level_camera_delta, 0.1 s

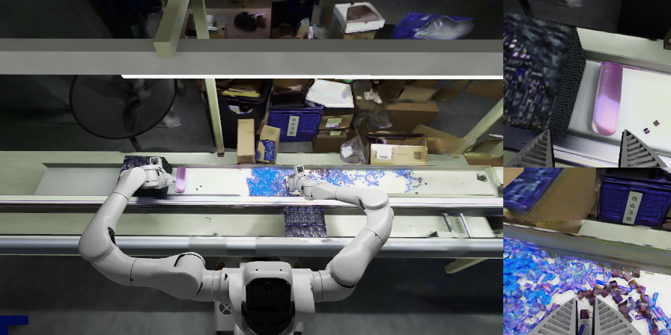R 225 1360 848, -12 75 65, 98 0 19, 16. L -428 1195 726, -10 88 46, 98 1 20, 71. Camera 1381, 0 83 56, 100 0 0

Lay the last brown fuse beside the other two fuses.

R499502500500500500499 L500500500500500500501
